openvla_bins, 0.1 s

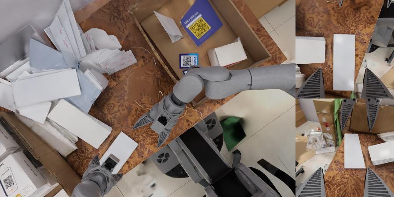R -4 150 915, -43 61 66, -80 -60 4, 109. L -154 266 899, 3 2 100, 81 59 -4, 109. Camera 1050, 0 -6 -100

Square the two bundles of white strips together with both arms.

done
